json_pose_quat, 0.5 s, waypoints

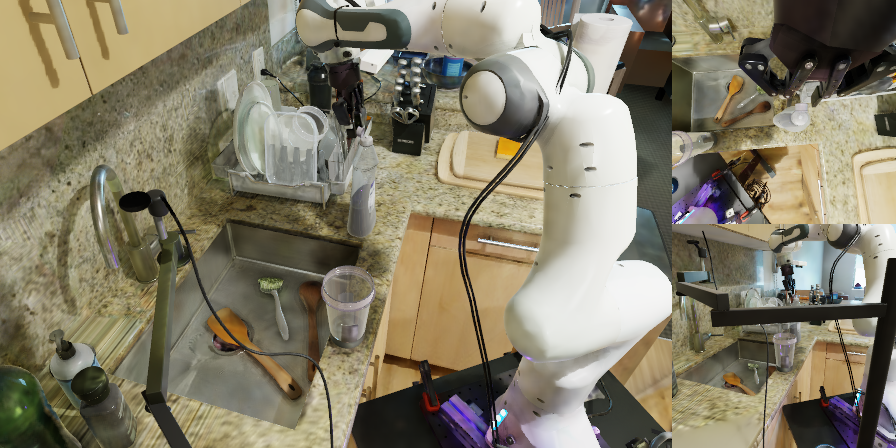R 624 120 438, -14 -17 -98, 76 -65 0, 37. Camera -304 493 961, 73 -26 -63, -33 -94 0
{"arm": {"position": [0.624, 0.120, 0.438], "rotation": [0.046, 0.902, 0.417, -0.099], "gripper": 0.037}}

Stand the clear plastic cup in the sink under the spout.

{"arm": {"position": [0.457, 0.179, 0.445], "rotation": [-0.013, 0.874, 0.485, 0.011], "gripper": 0.050}}
